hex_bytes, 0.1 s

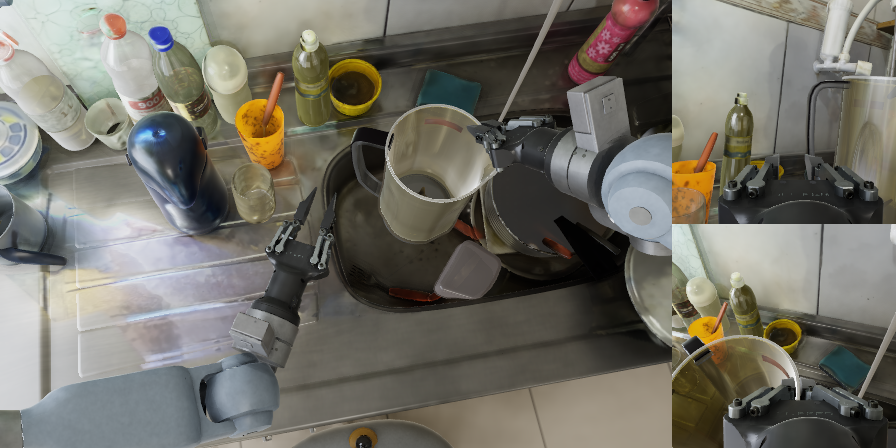R 186 689 375, -38 71 59, 88 7 47, 6. L -18 773 308, 35 3 94, 94 -10 -34, 29. Camera 1112, 0 95 33, 100 0 0

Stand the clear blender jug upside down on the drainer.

8017F480980A80180AFFF7DC827817800800800B99
